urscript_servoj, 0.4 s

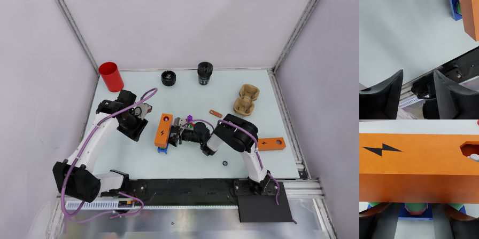R joints 49 124 42 78 -29 -2, 252 113 70, 20 98 -6, 98 -20 0, 46. L joints -16 72 67 -72 4 18, 199 250 180, 20 -14 -97, -57 -82 0, 47. Camera -183 30 969, 51 1 -86, 0 -100 -2
servoj([0.8551, 2.1604, 0.7328, 1.3640, -0.5084, -0.0264]) # right
rq_move(121) # right
servoj([-0.2875, 1.2490, 1.1693, -1.2638, 0.0733, 0.3227]) # left
rq_move(119) # left

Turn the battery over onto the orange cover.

servoj([0.8551, 2.1612, 0.7328, 1.3645, -0.5073, -0.0253]) # right
rq_move(196) # right
rq_move(121) # left
